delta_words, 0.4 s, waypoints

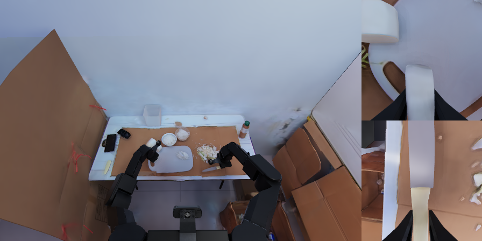R 266 1123 580, 0 100 0, -21 0 98, 19. L -192 1124 647, 20 94 26, 78 0 -62, 26. Camera 1183, -1 75 66, 100 1 0

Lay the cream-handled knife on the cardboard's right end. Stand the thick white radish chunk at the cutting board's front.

R right 5 up 1 near 2 tipaway 0 close 12 L left 4 up 5 away 1 tipaway 1 ccw 1 tipright 1 close 12
